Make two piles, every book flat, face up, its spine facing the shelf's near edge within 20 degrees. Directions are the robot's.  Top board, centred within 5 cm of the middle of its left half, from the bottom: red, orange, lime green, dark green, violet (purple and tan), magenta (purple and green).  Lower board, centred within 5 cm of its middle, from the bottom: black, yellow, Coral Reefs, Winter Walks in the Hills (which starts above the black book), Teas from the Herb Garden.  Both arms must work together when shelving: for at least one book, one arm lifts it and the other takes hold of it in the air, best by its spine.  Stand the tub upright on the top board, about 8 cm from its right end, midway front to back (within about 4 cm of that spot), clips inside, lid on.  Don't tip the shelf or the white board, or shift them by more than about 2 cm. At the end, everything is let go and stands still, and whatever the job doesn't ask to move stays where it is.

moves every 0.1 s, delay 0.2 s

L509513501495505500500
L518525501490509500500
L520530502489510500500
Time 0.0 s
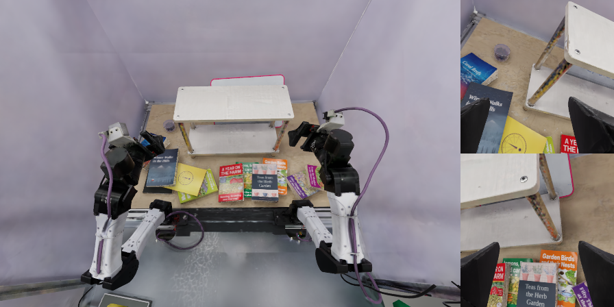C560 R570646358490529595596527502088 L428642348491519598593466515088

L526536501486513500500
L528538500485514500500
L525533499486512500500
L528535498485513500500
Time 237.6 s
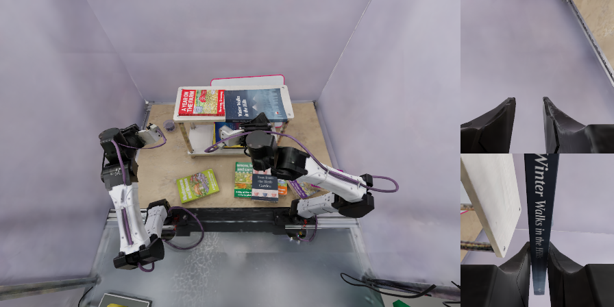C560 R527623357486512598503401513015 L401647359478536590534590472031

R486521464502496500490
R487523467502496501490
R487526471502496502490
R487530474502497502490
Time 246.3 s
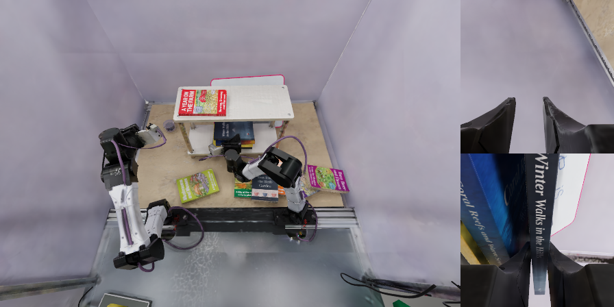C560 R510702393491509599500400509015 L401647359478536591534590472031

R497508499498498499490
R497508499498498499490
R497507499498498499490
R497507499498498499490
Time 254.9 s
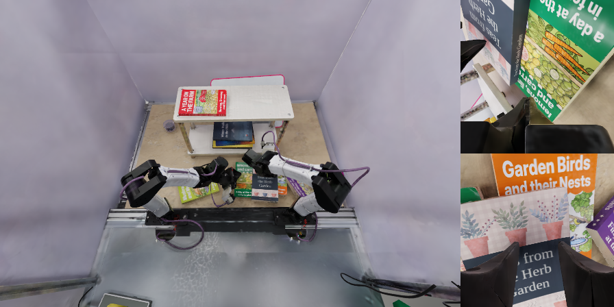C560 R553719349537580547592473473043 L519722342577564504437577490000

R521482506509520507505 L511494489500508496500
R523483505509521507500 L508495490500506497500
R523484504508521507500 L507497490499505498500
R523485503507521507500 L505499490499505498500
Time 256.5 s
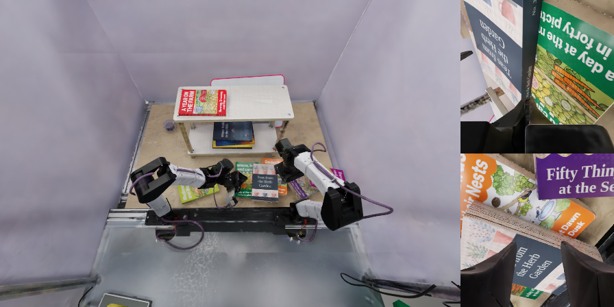C560 R565718339520598507535500406049 L523722338579561497439579497000

R517495501504512500500 L499501501
R516496501504510499500
R516497501504509499500
R517498501504509499500
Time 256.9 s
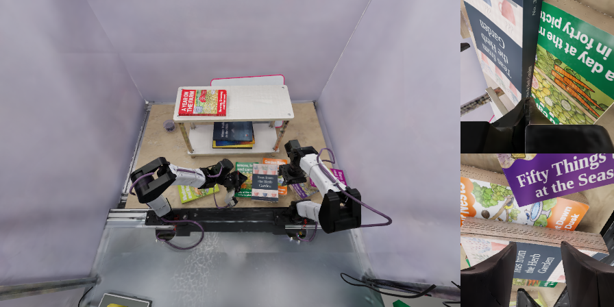C560 R567718337510600500513499401049 L523722338579561497439579497000

R518499500503510499500
R516499500503511499500
R516499500503510498500
R516498501504505496500
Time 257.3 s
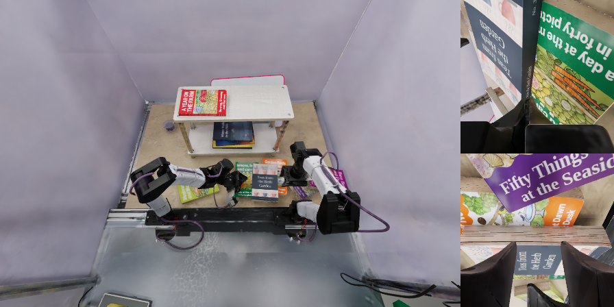C560 R568719335500600496495496400049 L523722338579561497439579497000

R515497503505500493500
R515497504505496491500
R516497504505495490500
R516498504505494490500
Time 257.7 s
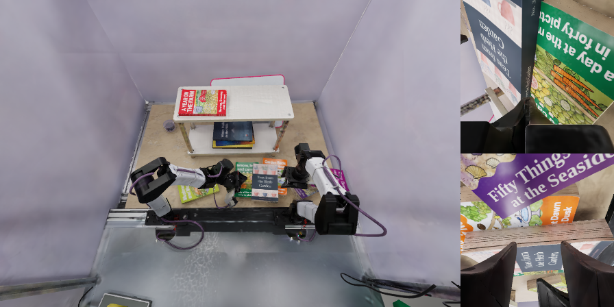C560 R568719335495600495487495401049 L523722338579561496439579496000

R516498504505494490500
R516498504504494490500
R516499503503495490500
R514500503502496491500
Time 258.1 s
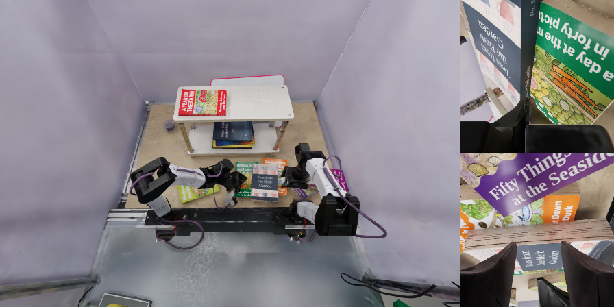C560 R568719335496600497487497401049 L523722338579561496439579496000

R511500503502498493500
R508499504502499495500
R505499504502500497500
R502499503
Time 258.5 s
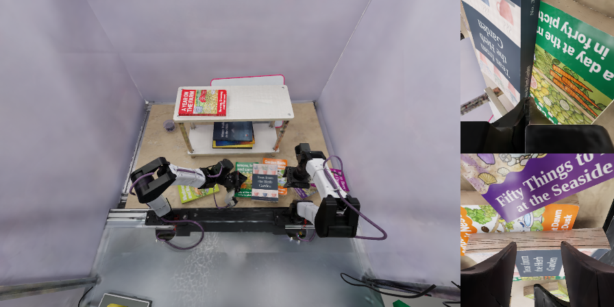C560 R571719335502600498491498400049 L523722338579561497439579496000

R501499502
R499498502
R499498502
R499499502
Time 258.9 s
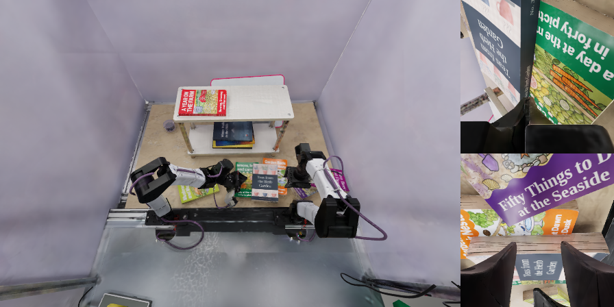C560 R572719335505600498491499400049 L523722338579561497439579496000

R499499502
R499499502
R499499502
R499499502
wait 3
R498507500 L501506499
R498512500 L502512499
R497517499 L503515499
R497517496 L503511499
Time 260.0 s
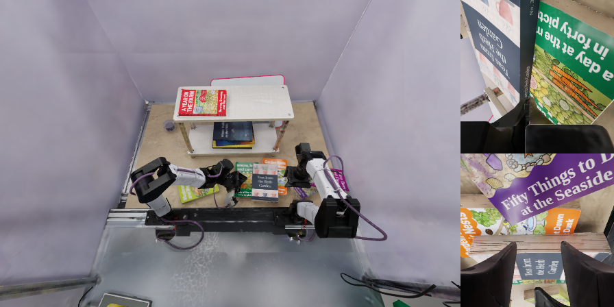C560 R572719336505600500491500400049 L523723338579562497438578496000

R497518493497500501500 L503507498
R497517494497500501500 L503505498501500497500
R497518493496500501500 L503507496
R496519492496500501500 L501510495
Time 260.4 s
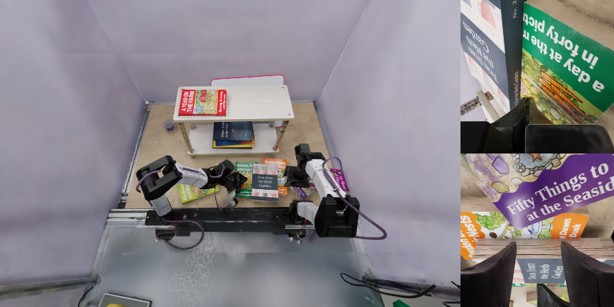C560 R572721337505600502491503400049 L524726339578562497438578496000

R496518492496500501500 L500511494
R496517492497500501500 L500511493
R496514492497500501500 L499509493
R496511492497500501500 L497508492
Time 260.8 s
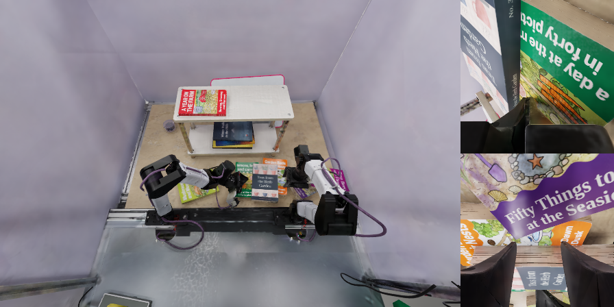C560 R572725337505600502491502400049 L525728340579561498439579497000

R497509492496500501500 L497506492
R497509491496500501500 L496505492
R497509490496500501500 L496506492
R497508491496500501500 L495507492
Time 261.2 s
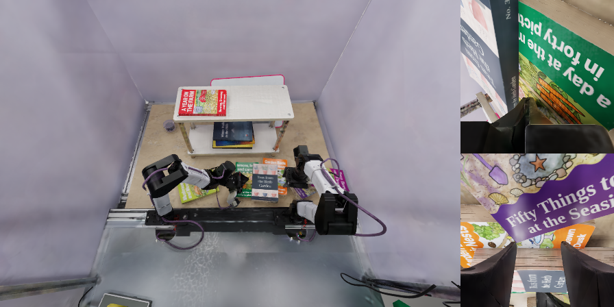C560 R572725337505600502491503400049 L526729340579561498439579497000

R497507491496500500500 L496506492
R499506492497500500500 L497504495
R500504493 L497504496
R502502495 L497504497
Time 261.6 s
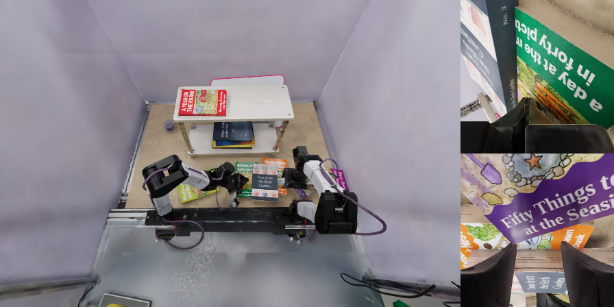C560 R571727337503600501491501400049 L526729339580560498440580498000

R503501496 L497504497
R503501497 L497504498
R502500497 L497504498
R502500497 L497504498
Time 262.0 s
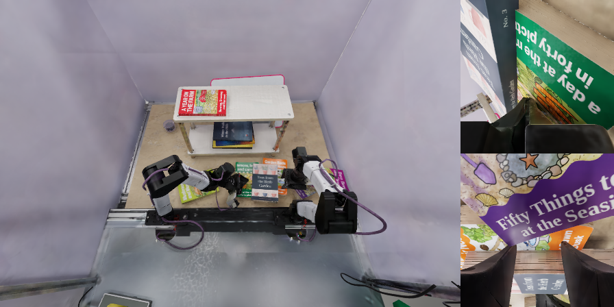C560 R570727336502600501491501400049 L525729338580560498440580497000

R502500497 L498504498
R502500498 L498504498
R502500498 L498503498
R502500499 L498503498
L498503498
R501499503 L498503498
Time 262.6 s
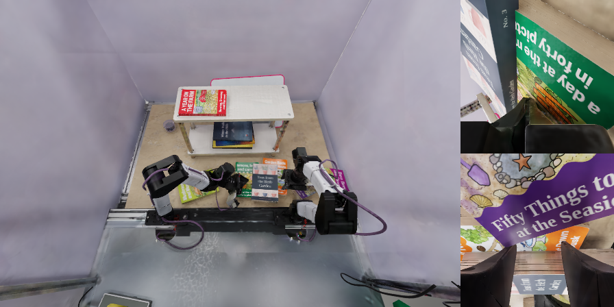C560 R570728335503600499491500400049 L525729338580560498440580497000

R501499504 L498503498
R501499504 L498503498
R501499504 L498503498
R500499504 L498503498
R500499504 L498502499
R500499503 L499502499
R500499503 L499501499
R497499503 L501498499
R494499502 L504494499
R487499503 L511494498
R480499504 L518495498
R482499504 L518496500
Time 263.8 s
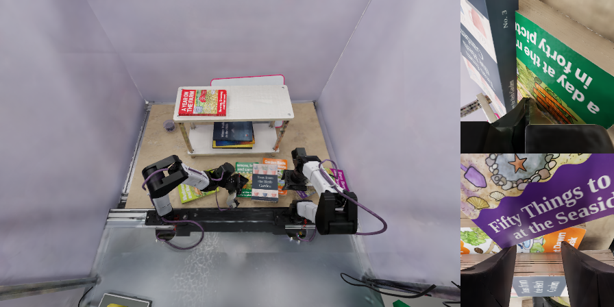C560 R570728335505600499492499400049 L525729338580560497440580497000

R487498505500503503500 L516498500
R482494509503503509500 L510501503
R472490513504501515500 L509503505
R464486515506500520500 L508502505
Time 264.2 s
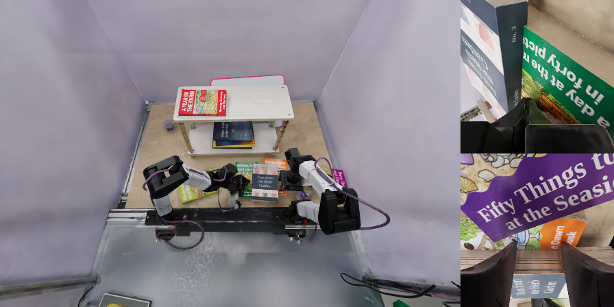C560 R567729334506600498493498400049 L527729336579562496438579496000

R458483516506499524500 L508502505
R464484514505499521500 L508502505
R469485512505499518500 L507502504
R472486512504499516500 L507500504501499499514
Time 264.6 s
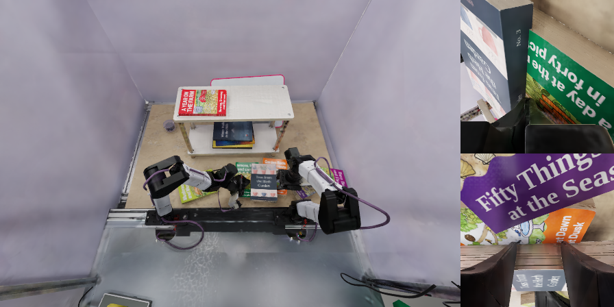C560 R563728335499600499492499400049 L528729337579561496439579496000

R472486512504499516500 L507496505501499499511
R474486511504499515500 L504492504501499497523
R471487511504499517500 L500488504501499495518
R471487511504499517500 L499486504501499494527
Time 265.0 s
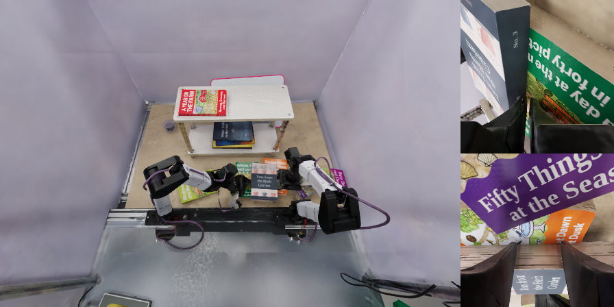C560 R565728335502600499492500400049 L528728337580560497439580497008

R468487511504498519500 L497489503500499495518
R468487510504498518500 L499489503500500495525
R469487510504498518500 L500490503499500495517
R469488510504498518500 L502488502499500494524
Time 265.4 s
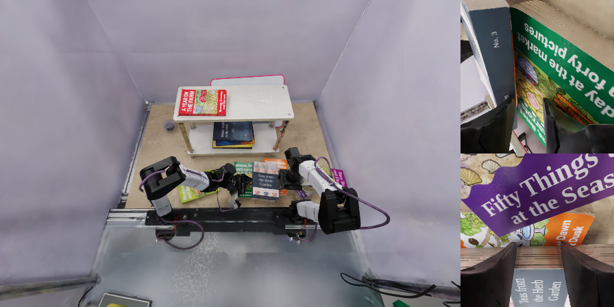C560 R566728335504600499492500400049 L527725337581558498442581497036

R469488510504498518500 L502489502499500494516
R469488510504498518500 L504488502499500494524
R469488509503498518500 L505489501499501494516
R469488509503498518500 L507488501499501494524
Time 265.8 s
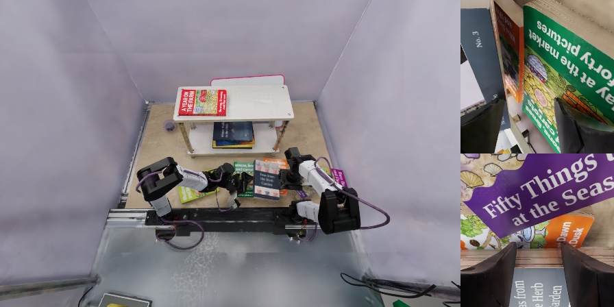C560 R566728336505600499492500400049 L527723337583556498444583497059

R469488509503498518500 L507489501499501494516
R470489508503498518500 L513480500501502489512
R471489508503498517500 L517475500502503486500
R472489508503498516500 L522466499504505481500
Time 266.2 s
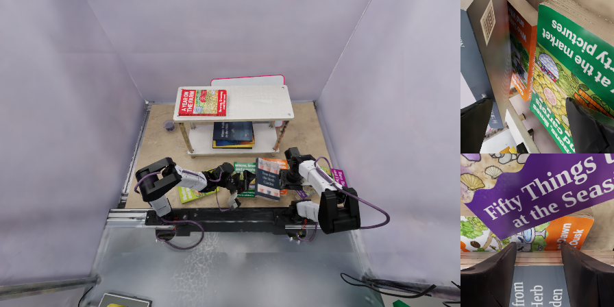C560 R567728336506600499491500400049 L528720337585552498448585497083

R473489507503499516500 L527458499505506478500
R474490507503499515500 L527458499506506478500
R473490507503499515500 L529452499508506475500
R473489507503498516500 L530448499509507473500
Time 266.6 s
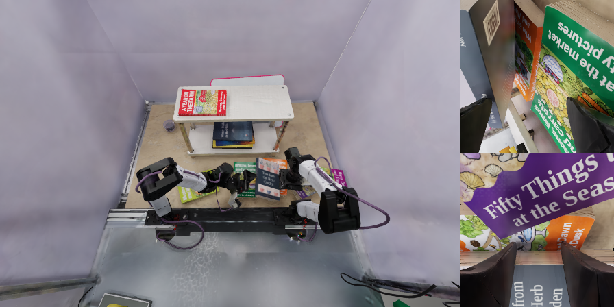C560 R566728336505600499491500400049 L529720336587549498451587495084

R472489507503498516500 L530445499510507472500
R472489507503498517500 L528445499510506473500
R471489507503498517500 L526447498510506473500
R471489507503498517500 L525450498509505473500
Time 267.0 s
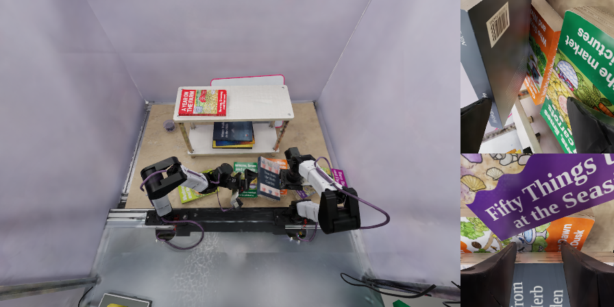C560 R567728336506600500491500400049 L532717336592540497460592496085

R474490507503498515500 L522453499509504475500
R476490507503498514500 L518457499508503479500
R479491506502498512500 L514461499507503482500
R483492505502499510500 L511465500507502485500
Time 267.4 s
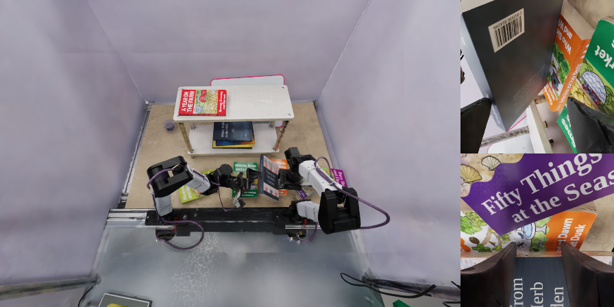C560 R565728336501600500491500400049 L536712336596528496472596498085

R489496502500500507500 L510470500507502487500
R497500499499500502500 L508471502505501490500
R502503497 L508471503503500493500
R506504496498501497500 L507471504501500495494
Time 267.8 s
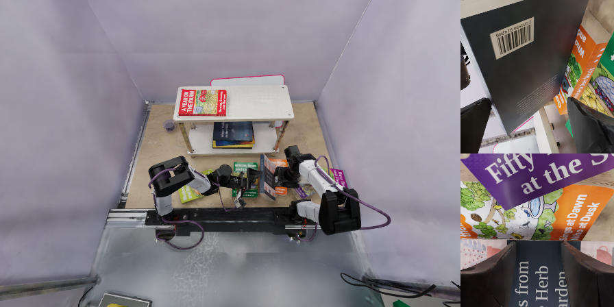C560 R559725338491600503493503400049 L537710336597524496476597499085

R508505495497501496500 L506470506500499497494
R510506495497501495500 L507470507499498498492
R511506494497501494500 L507471508498498499500
R511506494497501494500 L508471509500498497500
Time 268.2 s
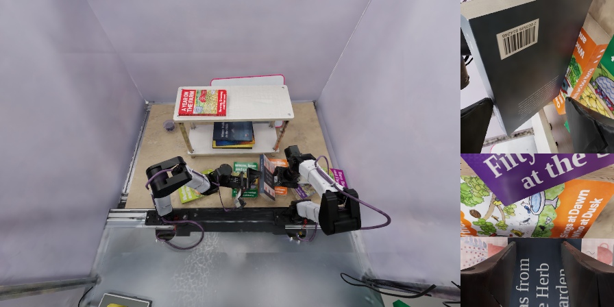C560 R559725338490599503493503400049 L537709335596527495473596496080

R511506494497501494500 L508473509502498495500
R511506494497501494500 L508473509503498494500
R511506494497501494500 L508473509504498493500
R511506494497501494500 L508473509504498493500
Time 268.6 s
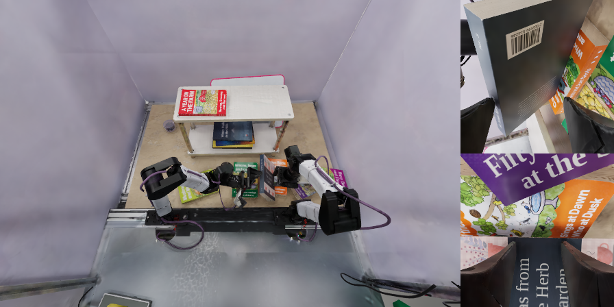C560 R559725338490599503493503400049 L537709335595530494470595492077

R510506494497501494500 L508473509504498493500
R509506494497501495500 L508474509504498493500
R508505494497500495500 L506476508504498493500
R506505494497500496500 L504480507504498494500
